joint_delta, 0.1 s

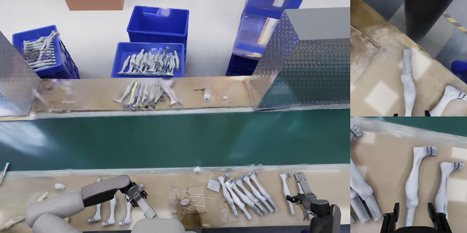R joints -61 63 57 -81 23 41 50, 248 -680 105, 34 -10 -93, 11 -98 15, 51. L joints -81 58 103 -127 2 18 -74, 243 139 108, -11 -9 -99, -65 76 0, 50. Camera 78 -29 1309, 49 -2 -87, -3 -100 1

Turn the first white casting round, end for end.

R500500500500500500500499 L514493509506516501513501
